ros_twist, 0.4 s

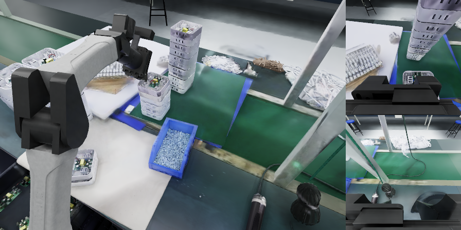R 343 -274 229, 75 2 -66, 2 -100 -1, 74. L 555 425 142, 70 3 -71, 5 -100 1, 22. Camera 82 59 585, 61 31 -73, 47 -88 2

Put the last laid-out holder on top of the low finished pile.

right_twist: {linear: {x: 0.000, y: 0.000, z: 0.000}, angular: {x: 0.00, y: 0.00, z: 0.00}}
right_gripper: {position: 0.074}
left_twist: {linear: {x: -0.068, y: -0.002, z: 0.135}, angular: {x: 0.02, y: -0.06, z: -0.02}}
left_gripper: {position: 0.021}
